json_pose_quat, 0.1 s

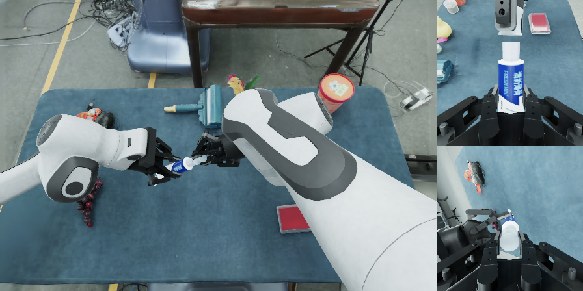R 481 11 244, 1 71 -70, -30 -67 -68, 25. L 479 90 174, 2 -64 -77, -100 -3 0, 33. Camera 239 -27 856, 41 -1 -91, -2 -100 0
{"right": {"position": [0.481, 0.011, 0.244], "rotation": [0.381, -0.912, 0.140, 0.055], "gripper": 0.025}, "left": {"position": [0.479, 0.090, 0.174], "rotation": [0.236, 0.673, -0.657, 0.244], "gripper": 0.033}}

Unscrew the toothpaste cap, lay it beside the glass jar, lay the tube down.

{"right": {"position": [0.479, -0.004, 0.257], "rotation": [0.377, -0.925, 0.035, 0.021], "gripper": 0.000}, "left": {"gripper": 0.000}}
